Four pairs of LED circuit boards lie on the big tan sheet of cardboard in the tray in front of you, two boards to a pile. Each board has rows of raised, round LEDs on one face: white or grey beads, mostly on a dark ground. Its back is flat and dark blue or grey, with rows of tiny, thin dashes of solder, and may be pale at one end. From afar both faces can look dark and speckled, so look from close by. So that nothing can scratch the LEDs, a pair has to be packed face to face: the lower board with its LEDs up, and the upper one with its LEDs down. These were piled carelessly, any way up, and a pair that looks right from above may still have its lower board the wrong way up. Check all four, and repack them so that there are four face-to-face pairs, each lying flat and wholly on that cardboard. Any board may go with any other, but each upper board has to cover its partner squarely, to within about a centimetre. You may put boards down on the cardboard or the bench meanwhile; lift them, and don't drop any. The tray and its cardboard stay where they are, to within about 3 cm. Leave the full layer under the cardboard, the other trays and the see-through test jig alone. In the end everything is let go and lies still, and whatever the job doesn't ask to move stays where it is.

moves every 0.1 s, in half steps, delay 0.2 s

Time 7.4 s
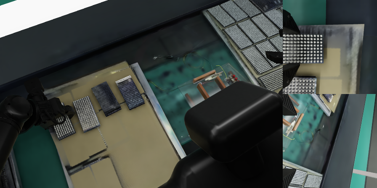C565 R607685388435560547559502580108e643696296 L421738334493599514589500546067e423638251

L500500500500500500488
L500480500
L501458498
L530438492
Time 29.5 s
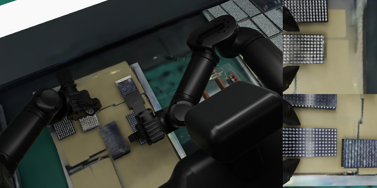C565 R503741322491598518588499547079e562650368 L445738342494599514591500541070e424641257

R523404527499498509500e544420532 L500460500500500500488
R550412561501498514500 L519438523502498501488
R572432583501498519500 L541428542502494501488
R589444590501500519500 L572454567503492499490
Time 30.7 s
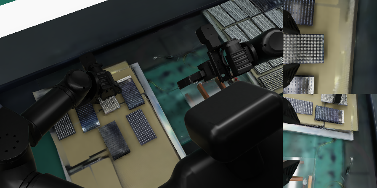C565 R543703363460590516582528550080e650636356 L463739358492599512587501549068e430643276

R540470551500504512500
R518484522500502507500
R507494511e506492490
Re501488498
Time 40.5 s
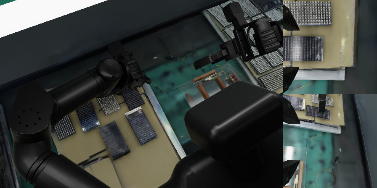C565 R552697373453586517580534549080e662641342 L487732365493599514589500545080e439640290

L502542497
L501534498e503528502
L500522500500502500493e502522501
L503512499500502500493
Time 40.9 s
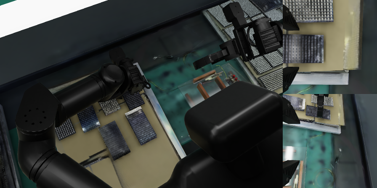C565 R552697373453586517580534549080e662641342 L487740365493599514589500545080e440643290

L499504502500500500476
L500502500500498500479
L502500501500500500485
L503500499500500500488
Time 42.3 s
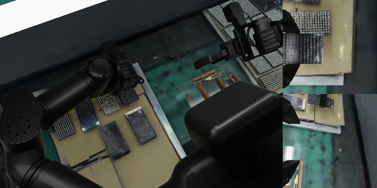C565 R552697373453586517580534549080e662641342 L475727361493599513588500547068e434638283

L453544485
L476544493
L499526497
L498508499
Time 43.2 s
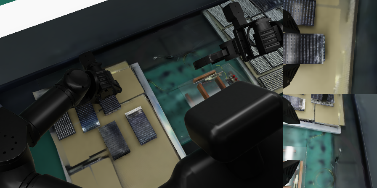C565 R552697373453586517580534549080e662641342 L463736358493599513587500549068e430642276

L499514497
L498504499500500500514
L500502500500500500514
L500500500500500500512
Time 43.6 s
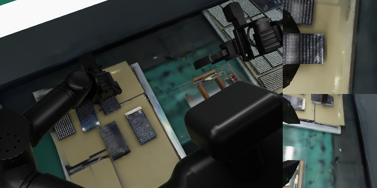C565 R552697373453586517580534549080e662641342 L463739359493599513587500549069e431643276

L498500499500500500505
hold
hold
hold
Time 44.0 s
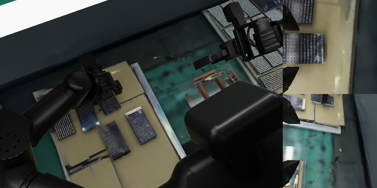C565 R552697373453586517580534549080e662641342 L463739359493599513587500549081e430643276

hold
L498480499
L498458499
L473446480502504501500
L449448457502508501500
L428474437502508501500
L425498429502510501500
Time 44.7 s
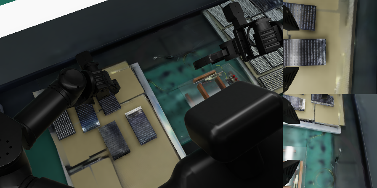C565 R552697373453586517580534549080e662641342 L458730353493599513589500546081e428640269

L441508438500508500500
L461504459
L484500484
L495500497
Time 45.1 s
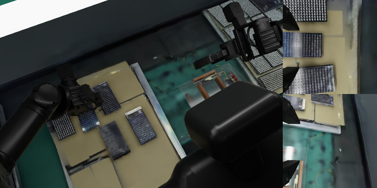C565 R552697373453586517580534549080e662641342 L445730342494599514591500541081e424638257

hold
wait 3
L502512501
L502524501
L502540497
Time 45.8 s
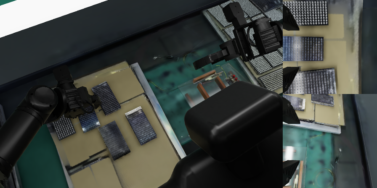C565 R552697373453586517580534549080e662641342 L445731342494599515591500541081e423639255

L501548498
L502544497
L500536496
L499522497498500499493
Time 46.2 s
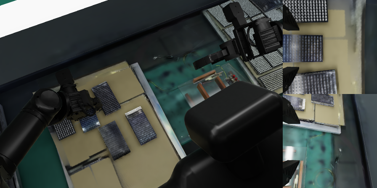C565 R552697373453586517580534549080e662641342 L445739341494599514591500541081e424641257

L501514498497500501493
L500506500499500502476
L501504498500500500479
L501504498500500500485
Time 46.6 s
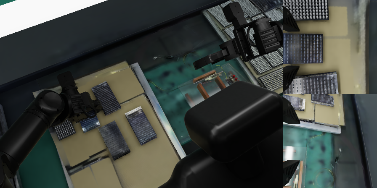C565 R552697373453586517580534549080e662641342 L445742342494599514591500541071e424643258

L501504498500500500488
L501502498500500500488
L501502498498500499488
L501484498
L501464498
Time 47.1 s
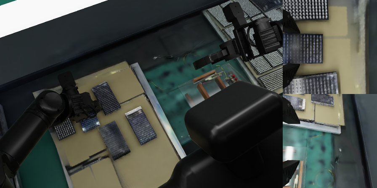C565 R552697373453586517580534549080e662641342 L445742342494599514591500541068e424642258

L487430499
L473406498503498499490
L428430489504494500490
L392468475503492502490
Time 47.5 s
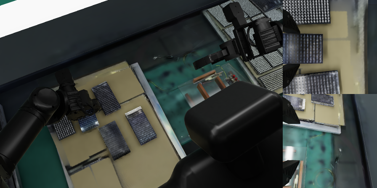C565 R552697373453586517580534549080e662641342 L443731340495599512591500541068e423639255

L391508469501490503490
L412528477500492500490
L452540484
L480544491
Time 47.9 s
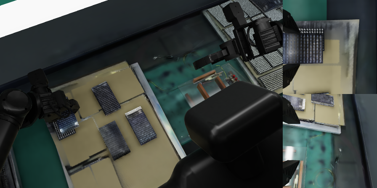C565 R552697373453586517580534549080e662641342 L424730335493599514589500545068e422638249

L499526497
L500508500
hold
hold
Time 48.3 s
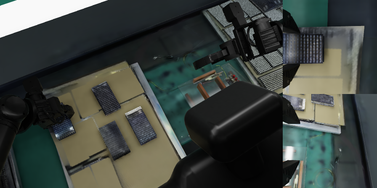C565 R552697373453586517580534549080e662641342 L421735333493599513589500546068e422640248

hold
L501508503505500503490
L500520504509500505490
L504520498
L504510498
L501506498501500498514
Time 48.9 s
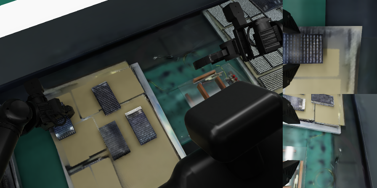C565 R552697373453586517580534549080e662641342 L421738334491598517589501546068e422641247

L501504498501500498514
L499502497500500500511
L499500497500500500505
hold
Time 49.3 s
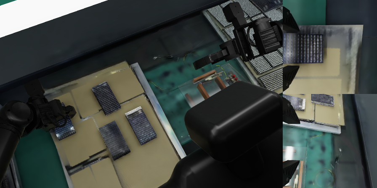C565 R552697373453586517580534549080e662641342 L421738334491598517589500546079e422641247

hold
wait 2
L500482500
L500464500
L498428503500498500500
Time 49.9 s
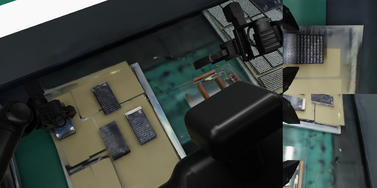C565 R552697373453586517580534549080e662641342 L421738334492598516589500546080e422640246

L500404504500496500500
L497394510500494500500
L497398505497492498500
L494422506497492501500
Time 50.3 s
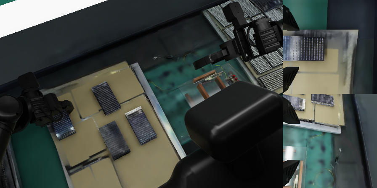C565 R552697373453586517580534549080e662641342 L422721333493599514587499549080e422636245

L494446506499494502500
L499476502
L496492502
hold
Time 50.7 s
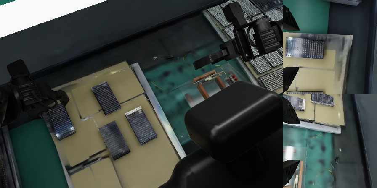C565 R552697373453586517580534549080e662641342 L421709334492599513585500553080e422632245

hold
hold
hold
hold
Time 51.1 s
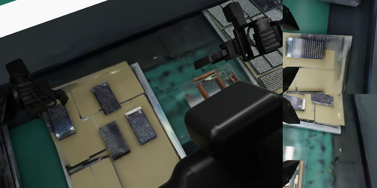C565 R552697373453586517580534549080e662641342 L421709334492599512585500553080e422632245

hold
hold
hold
hold
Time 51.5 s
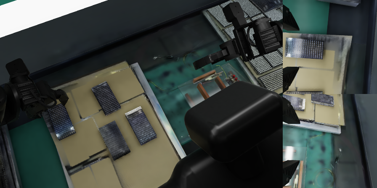C565 R552697373453586517580534549080e662641342 L421709334492599512585500552080e422632245

hold
hold
hold
hold
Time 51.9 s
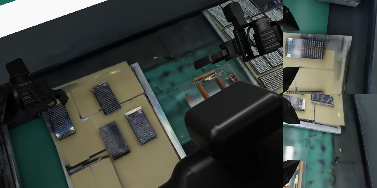C565 R552697373453586517580534549080e662641342 L421709334492599512585500552080e422632245

hold
hold
hold
hold
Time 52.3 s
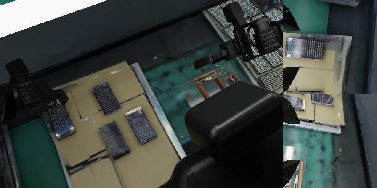C565 R552697373453586517580534549080e662641342 L421709334492599512585500552080e422632245

done
